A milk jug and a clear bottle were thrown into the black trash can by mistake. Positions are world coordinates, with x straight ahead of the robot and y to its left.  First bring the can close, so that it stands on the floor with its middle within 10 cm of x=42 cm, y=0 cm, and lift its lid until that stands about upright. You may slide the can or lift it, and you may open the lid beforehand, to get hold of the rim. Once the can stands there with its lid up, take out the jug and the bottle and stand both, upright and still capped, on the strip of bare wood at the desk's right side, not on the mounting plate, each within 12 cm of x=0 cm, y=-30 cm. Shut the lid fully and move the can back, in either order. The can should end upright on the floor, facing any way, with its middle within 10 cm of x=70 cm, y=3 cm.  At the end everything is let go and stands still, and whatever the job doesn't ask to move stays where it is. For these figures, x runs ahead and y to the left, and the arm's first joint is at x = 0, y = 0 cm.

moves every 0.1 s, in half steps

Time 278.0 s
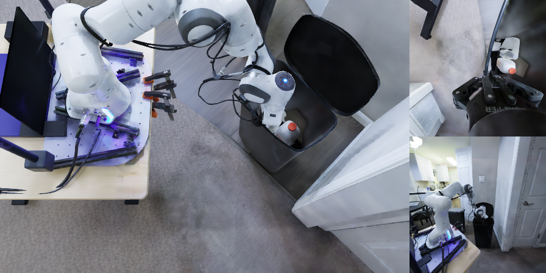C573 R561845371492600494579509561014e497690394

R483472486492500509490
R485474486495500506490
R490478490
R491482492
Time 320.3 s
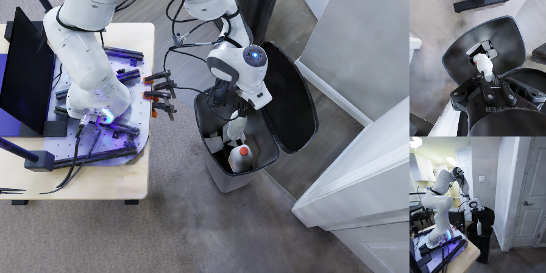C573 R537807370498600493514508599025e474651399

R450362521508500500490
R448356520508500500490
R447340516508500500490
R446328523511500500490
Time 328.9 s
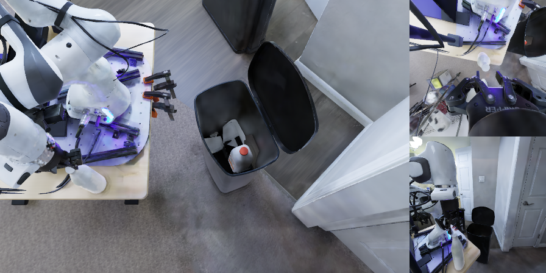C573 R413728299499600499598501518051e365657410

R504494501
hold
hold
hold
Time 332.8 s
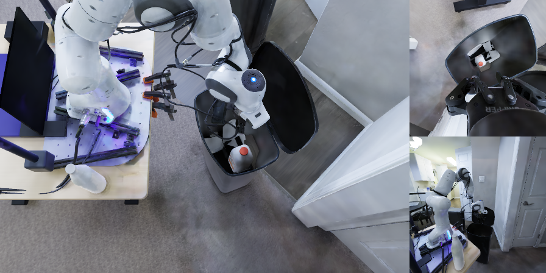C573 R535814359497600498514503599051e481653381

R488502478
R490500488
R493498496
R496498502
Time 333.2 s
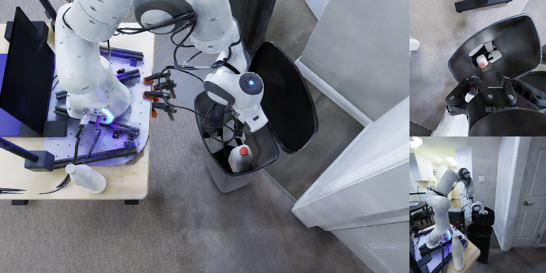C573 R533814356497600497515504599051e481653380

R499496501
R500496503
R500496503
R500496503
R500496503
R500496503
R500496503
R500496503
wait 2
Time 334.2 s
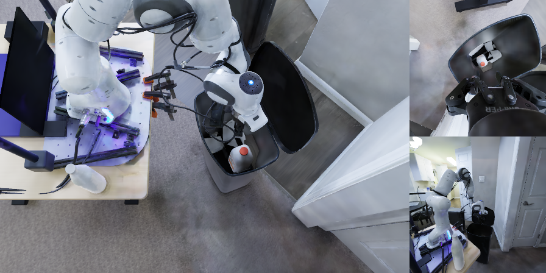C573 R533814356497600497515504599051e481653380

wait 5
R508526500
R518552498
R527578498500500497506
R538598495500500497506
R542612493501502496507
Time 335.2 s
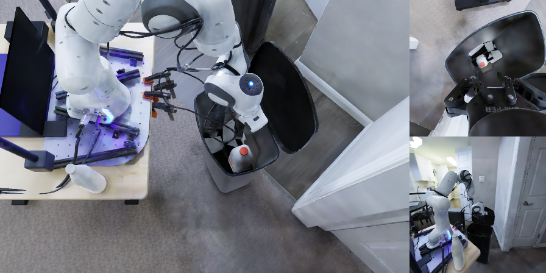C573 R535820357497600496513504599057e485658380

R546616491
R548616493
R547616494
R545616496
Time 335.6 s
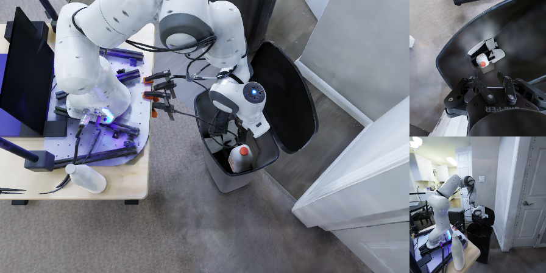C573 R539833356497600496513505599059e492670378

R542618496
R541618497
R538620497503502494500
R535620497503502494505
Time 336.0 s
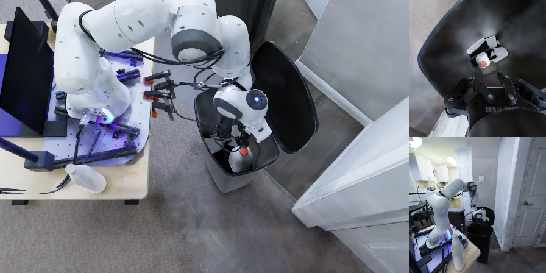C573 R542846356498600495513505599060e497682377

R531622499503502494505
R528622499504504496505
R528622499504504496500
R525616499504504496500
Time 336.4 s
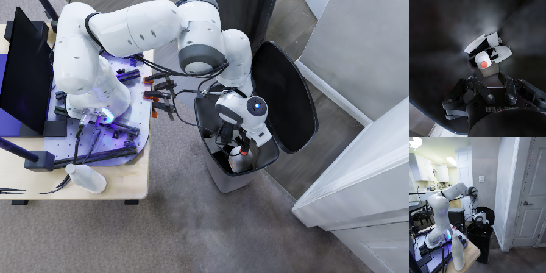C573 R544859356498600495513505599065e500695376

R523608499504504496500
R518596501504504496500
R516574501503504497500
R514564502503504497500
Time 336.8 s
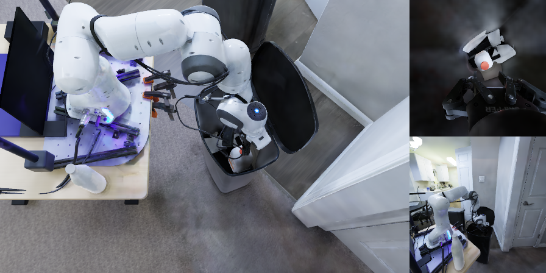C573 R546869355498600495512505599065e501705376

R511556502503506497500
R509554503503506497500
R506552503503506497500
R504550501504506498500
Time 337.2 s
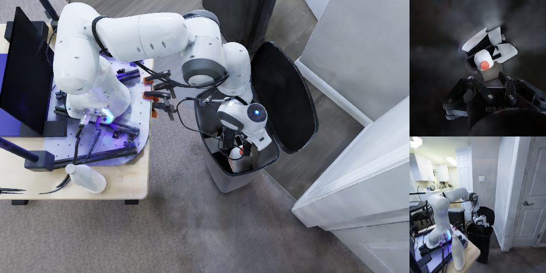C573 R547873355499600495511505599065e501709376

R503550503504506498500
R503548503504506498500
R501546501504506498500
R500540503504508498500
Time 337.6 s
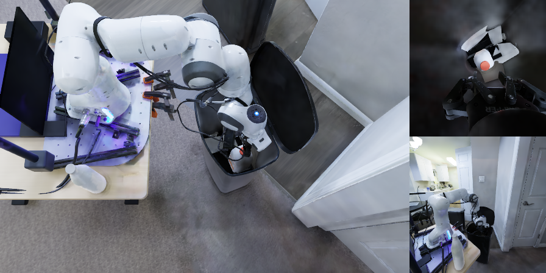C573 R548876355500600495511505599065e501712376

R499534501504508498500
R499530501503508500500
R499528501503508500500
R499526501503508500500
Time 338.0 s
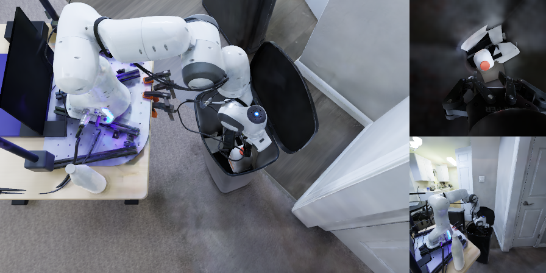C573 R548877355500600495511505599065e501713376

R496526502503508500500
R496524502503506500500
R497518503
R500510503
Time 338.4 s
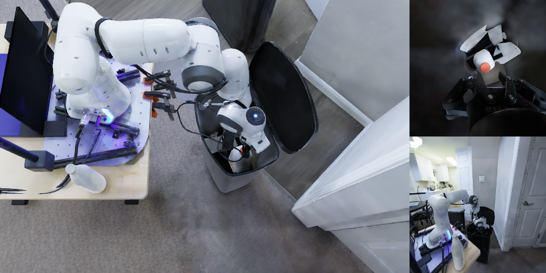C573 R547880355500600496514504599065e501716375

R503502503
R503496503
R500496503
R499496501
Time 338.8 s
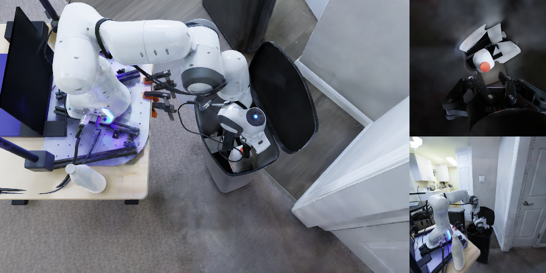C573 R548880355500600496514504599065e500717375

R497496500
R497496500
R497496500
R497496500
R497496500
R497496500
R496522499
R496546499
R497566497
R501578496
R505576494
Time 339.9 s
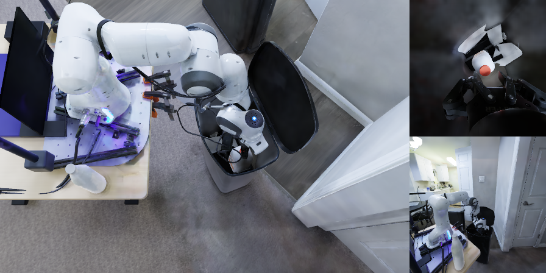C573 R546885356499600497514503599065e500721375

R508568491
R511558491
R512548490
R512542490
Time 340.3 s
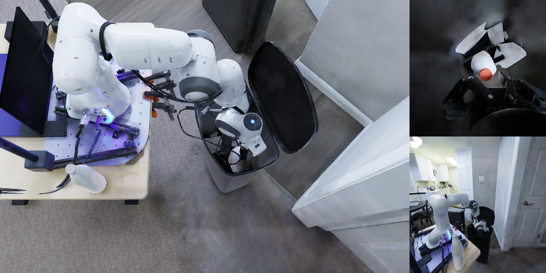C573 R546893356499600497514503599065e498729374

R510536490
R510534490
R507534490
R507530490
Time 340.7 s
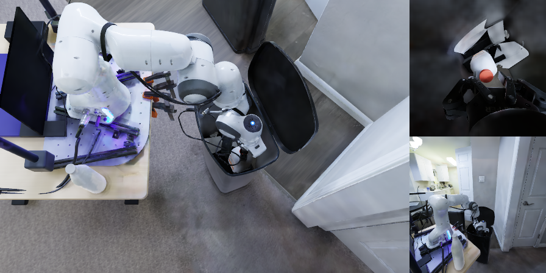C573 R547896356500600498515502599065e497733374

R505526489
R504520490
R504516490497500500460
R504514490497500500460
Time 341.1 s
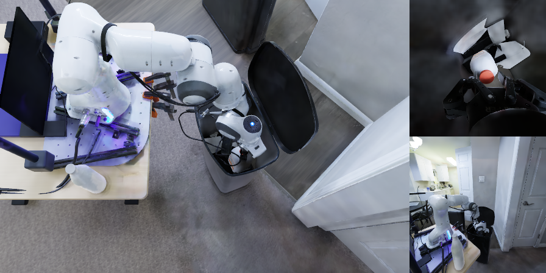C573 R547898356500600498515502599058e496735374

R504512490497498500460
R503512491497498500460
R500512500499498501460
R499512501499498499460
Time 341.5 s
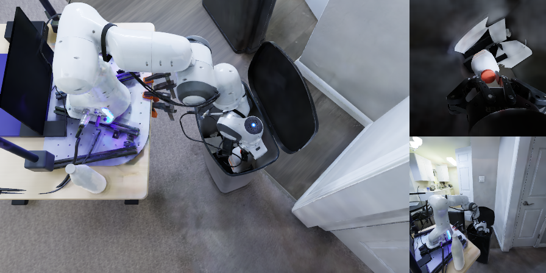C573 R548898355500600497515503599044e496736374

R497512500499498499460
R497512500
R497512500
R497512500
R497512500
R497512500
R497512500
R497512500
R497512500
R496512502
R496512502
R496512502
R496512502
R496512502
R496512502
R496512502
R496512502
R496512502
R496506502
R496502502
R496496502
R496492502
R496492502
R496492502
R496492502
R496492502
R496492502
R496492502
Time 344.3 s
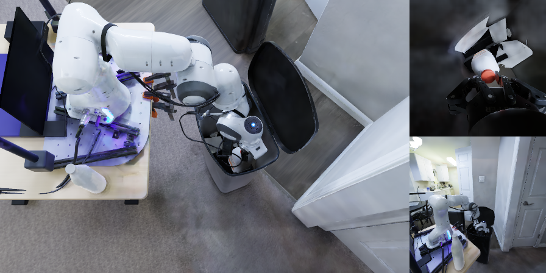C573 R548898354500600497514503599044e496736374

R497494503
R497494503
R499494504
R500496503
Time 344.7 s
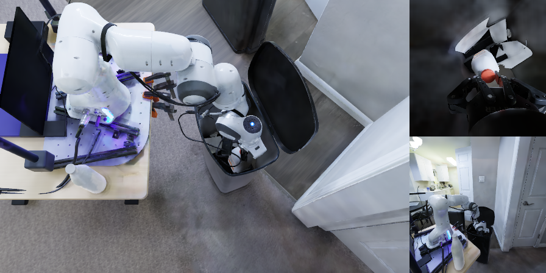C573 R547897355500600497514503599042e496735374

R501496501
hold
hold
hold
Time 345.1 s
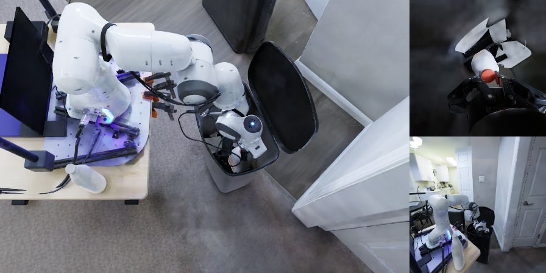C573 R547897355500600497514503599040e496734374

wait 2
R501480501
R501460501
R500436503
R500416503
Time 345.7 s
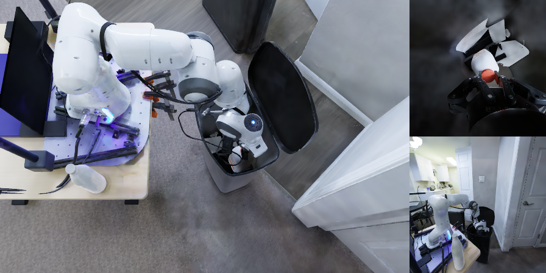C573 R548892355501600496515503599040e498729374

R494386503
R492362503
R486342503
R479330505
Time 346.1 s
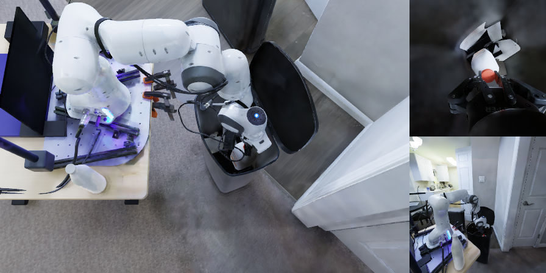C573 R550875355501600496516504599040e501712374

R473324505
R469322504
R468324502
R466324501
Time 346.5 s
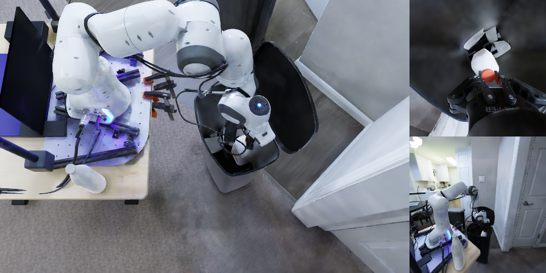C573 R549854355502600496516503599040e500691374

R465326497
R464326494500498506490
R466326493500498506490
R467326494
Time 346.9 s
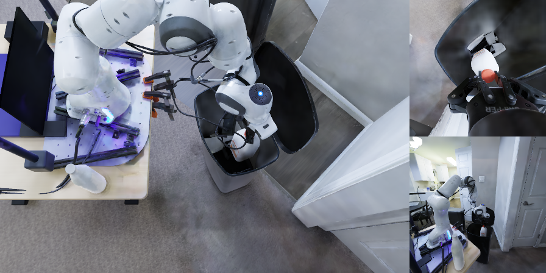C573 R546830354501600496516504599040e492669377

R470326494
R470326494
R473328494
R473328494
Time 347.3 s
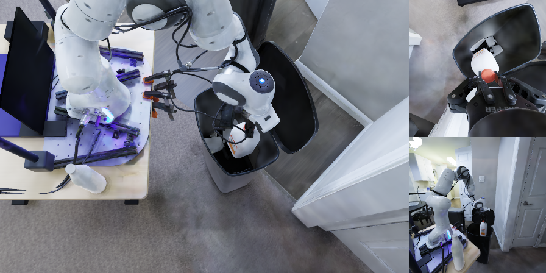C573 R542803352500600496514504599040e476648380

R474328495
R476328497
R479328499
R480326498
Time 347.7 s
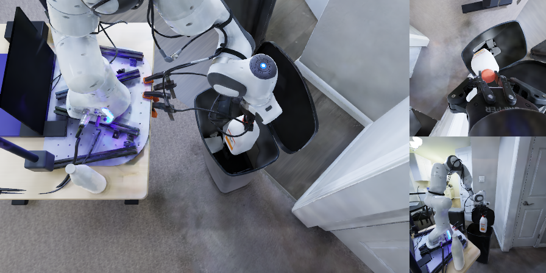C573 R538780350499600495514505599040e459635379

R487374502
R494420503
R500462503
R506484500
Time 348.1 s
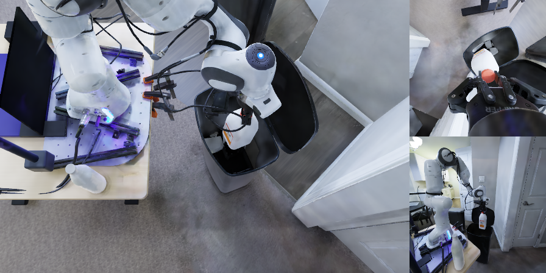C573 R536768351500600497514503599040e446629374

R513490498
R514490497
R515490495
R514490494
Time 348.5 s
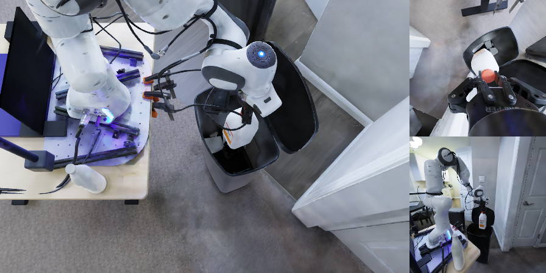C573 R536767351500600497515503599040e446629375

R511494494
R507498496
R503502497
R501504499
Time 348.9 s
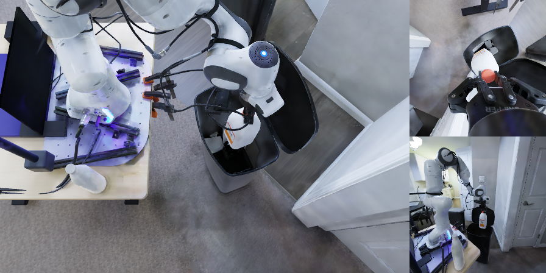C573 R537766351500600497515503599040e446629375

R501504499
hold
hold
hold
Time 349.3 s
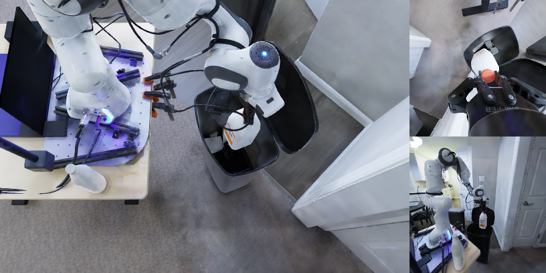C573 R537767350500600496515504599040e447629375

hold
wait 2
R481484485501512499490
R464468469501526499490
R446452455501536499490
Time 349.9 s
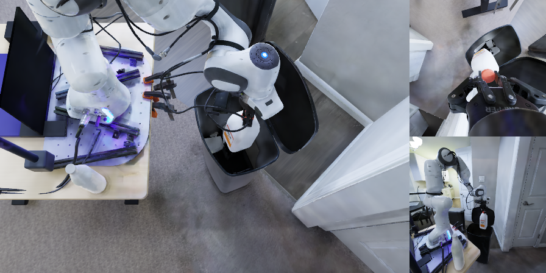C573 R536765347499600495522505597040e445629374

R432438453503542497490
R425434457504544496490
R422434460505546494490
R421436461507546493490
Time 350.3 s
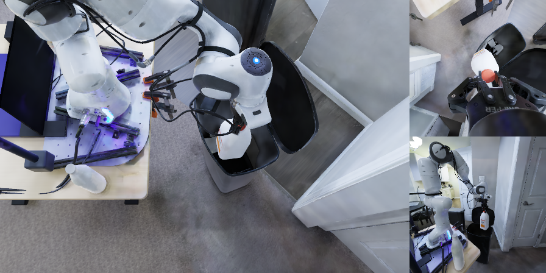C573 R528757338498600494543507590040e434626368

R422438463507544493490
R422440463505544494490
R424440464505544494490
R425442466504544493490
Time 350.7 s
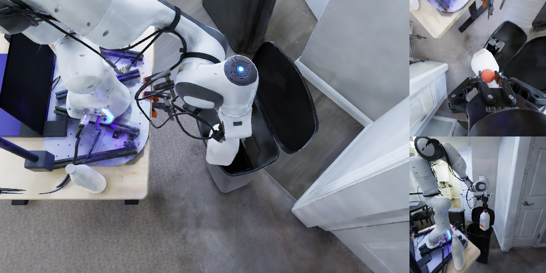C573 R519749329497600495563506577040e420625363

R424444467503546494490
R423446468503546494490
R421450470503546494490
R421454470501548493490
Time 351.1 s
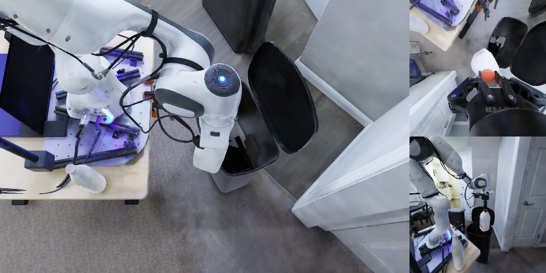C573 R508741321497600496580505559040e408626362

R418458470501550493490
R416464473500550494490
R413468473500550494490
R410476476500552494490
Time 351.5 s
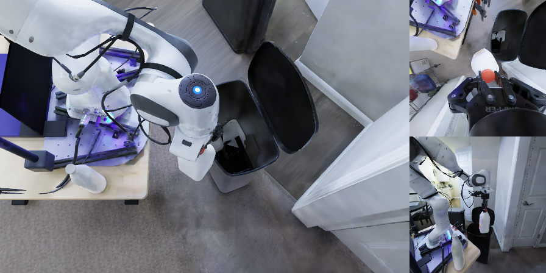C573 R498736315497600497592504539040e398628364

R409480477500552494490
R409488480498552496490
R407492482498552496490
R408498485497552494490
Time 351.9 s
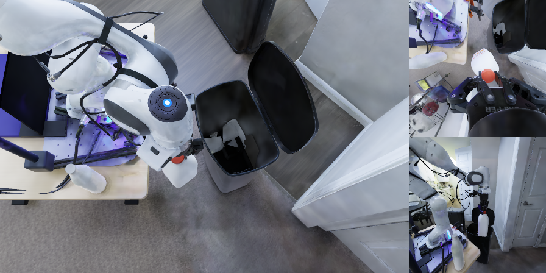C573 R483734307497600498600503508040e389631370

R408502485497554494490
R408502487497554494490
R408504487498554496490
R410504487498552496490
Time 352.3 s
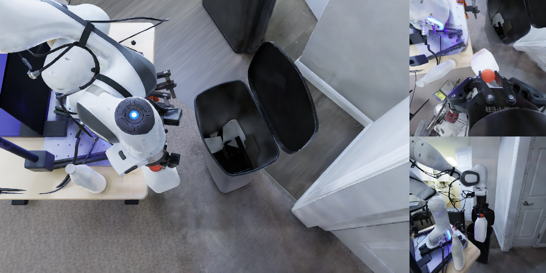C573 R469735302497600498598502479040e383633378

R410504487498550496490
R411506490497544497490
R409506494497538497490
R408508501497528497490
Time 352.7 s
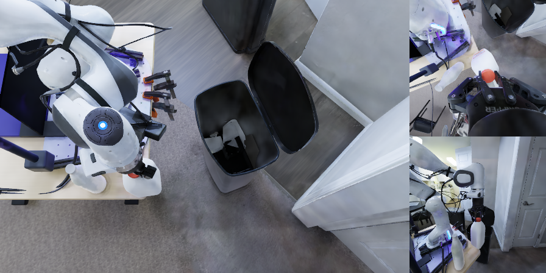C573 R455735298497600498590502457040e380635386

R410510506498520496490
R410516511497512494490
R413522514498506493490
R436542519498500493490
